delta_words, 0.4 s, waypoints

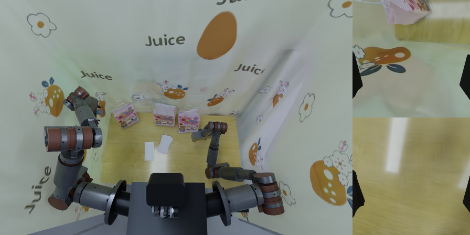R 178 1200 357, -7 100 4, 97 6 22, 72. L -458 956 438, 0 96 29, -2 29 -96, 72. Camera 1309, 1 92 40, 100 -1 0

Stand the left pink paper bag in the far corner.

R right 124 down 29 away 94 tipnear 8 ccw 13 tipright 8 L left 2 up 2 tipaway 0 close 1
